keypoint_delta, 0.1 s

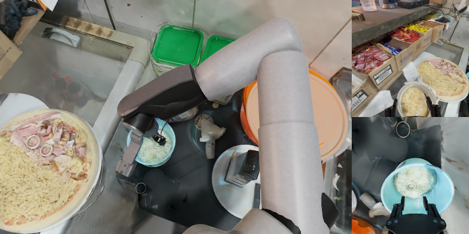R -76 769 238, 5 99 11, -86 -1 52, 44. L -543 434 -166, -26 59 77, 95 -1 32, 70. Camera 885, 0 92 38, 100 0 0

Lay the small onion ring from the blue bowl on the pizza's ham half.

R502543503506498495499500501
